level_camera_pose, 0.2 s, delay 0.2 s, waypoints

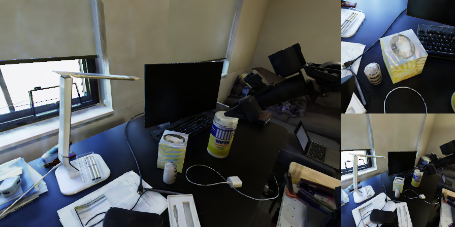R 215 220 497, -66 61 43, 56 2 83, 86. Camera 558, 4 45 89, 100 -8 0
R554555374434561543556502583086

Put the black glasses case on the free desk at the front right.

R534569370430560539550502586086
